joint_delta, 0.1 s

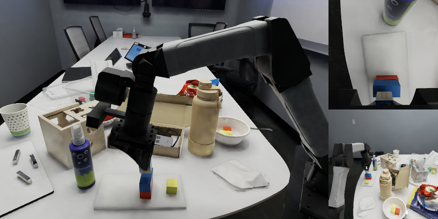R joints 33 129 113 -62 -1 1, 372 246 112, 17 12 -98, 53 -85 -1, 25. Camera 111 554 458, 51 -74 -44, -82 -58 3

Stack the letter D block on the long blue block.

R499509509503502501493
